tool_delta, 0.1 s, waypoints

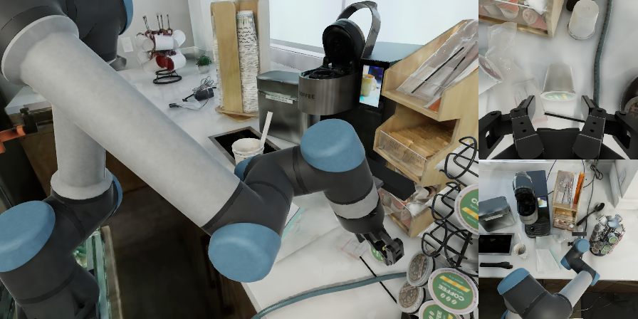R 222 444 422, 40 90 19, 43 0 -90, 57. Camera 488, -4 48 87, 100 8 0

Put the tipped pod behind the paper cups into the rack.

R499500510500499500499
